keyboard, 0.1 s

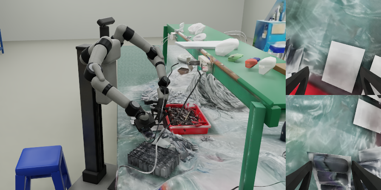R 14 765 1529, 6 85 53, 88 -29 37, 58. L 86 777 1674, -28 87 -40, -39 28 88, 75. Camera 840, 0 34 94, 100 0 0

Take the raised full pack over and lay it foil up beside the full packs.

R> d1 r4 w7 i4 e1 x5 L> a2 r3 k3 q1 j2
